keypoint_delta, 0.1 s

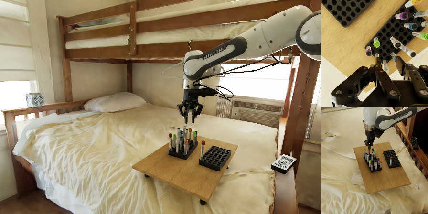R 159 263 861, 1 100 0, -97 1 -24, 34. Camera 617, 1 22 98, 100 -3 0

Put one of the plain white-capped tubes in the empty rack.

R480513551505500495497500488
